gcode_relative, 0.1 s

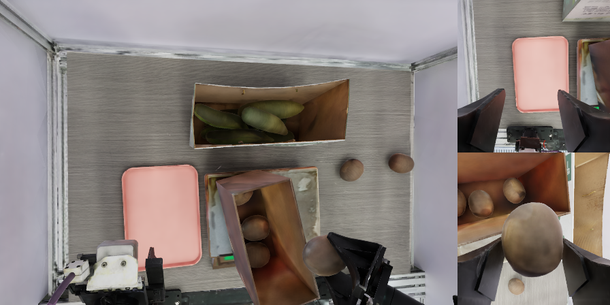R 270 -47 407, 33 69 -65, 88 2 47, 65. L 285 289 380, 66 0 -75, 0 -100 0, 65. Camera 455 204 852, -1 -17 -99, 0 -99 17

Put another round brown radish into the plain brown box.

T1 G91 G1 X-7.1 Y9.9 Z-6.6 A-1.1 B0.6 C1.2 S24.7
T2 G91 G1 X0.0 Y0.0 Z0.0 A0.0 B0.0 C0.0 S65.1
